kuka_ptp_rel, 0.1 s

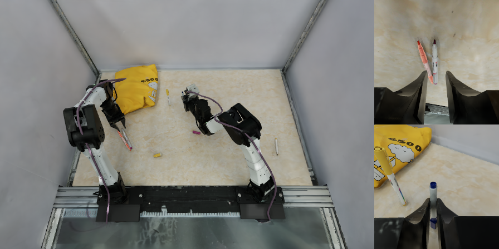R joints 36 129 64 63 5 -1, 484 26 89, 86 51 -4, 51 -86 0, 8. L joints 9 114 84 -62 0 -21, 330 345 55, -3 -1 -100, 50 -87 -1, 24. Camera -164 -20 961, 48 3 -87, 0 -100 -3

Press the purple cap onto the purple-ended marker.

R: PTP_REL {A1 0.03, A2 0.55, A3 -0.13, A4 0.67, A5 0.09, A6 -0.03}
R: GRIP(0.0)
L: GRIP(23.8)
